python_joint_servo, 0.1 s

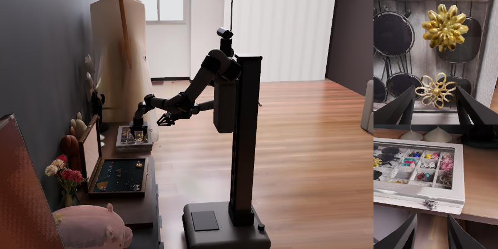R joints 56 35 24 -136 24 7 -13, 384 -279 64, 93 15 -34, 16 -99 0, 35. L joints -34 3 -59 -79 -38 57 -72, 507 -58 57, 0 -9 -100, -100 -1 0, 46. Torso joints 597. Base. Camera 449 1911 853, -10 -93 -34, -99 11 0
right.servo_j([0.980, 0.603, 0.415, -2.380, 0.422, 0.115, -0.223])
right.gripper.move(0.035)
left.servo_j([-0.602, 0.054, -1.030, -1.375, -0.661, 0.993, -1.259])
left.gripper.move(0.046)
torso.move(0.597)
base.move(0.000, 0.000, 0.000)

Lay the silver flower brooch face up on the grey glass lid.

left.gripper.move(0.058)
